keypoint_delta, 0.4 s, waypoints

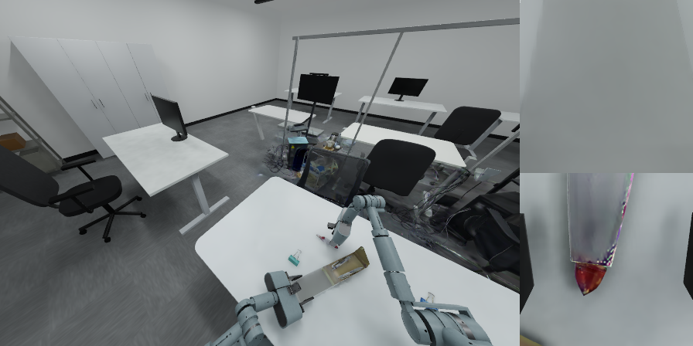R 392 747 387, 1 100 3, 53 -3 85, 56. L 190 772 184, 78 55 29, 35 0 -94, 75. Base. Camera 797, 0 62 79, 100 0 0

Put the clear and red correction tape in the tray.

R478506513490498502504503480 L500500500484501539513501462 B500500500
